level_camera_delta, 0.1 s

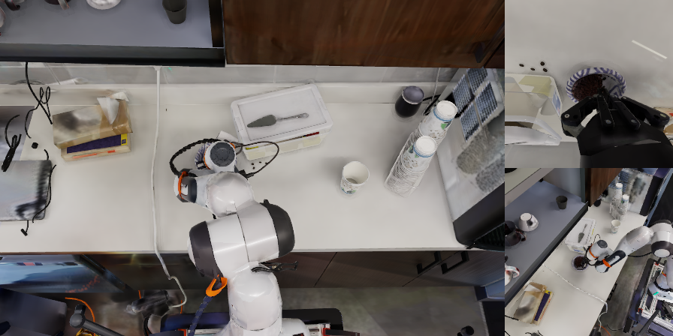R -137 1329 696, -14 91 39, -94 -1 -33, 9. Camera 1384, 0 89 45, 100 0 0

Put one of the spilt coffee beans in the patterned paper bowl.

R495506524502499501491
